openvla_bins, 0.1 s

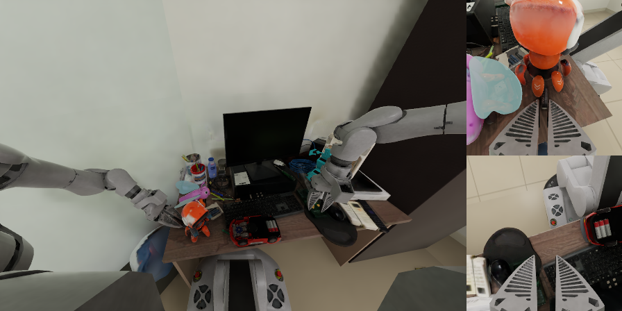R 355 224 563, 1 84 54, -98 -10 17, 39. L -257 328 633, 63 69 34, -16 55 -82, 16. Base. Camera 645, -1 -84 -55

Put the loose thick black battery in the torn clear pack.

128 128 128 128 128 128 85 129 129 128 128 128 128 33 128 128 128
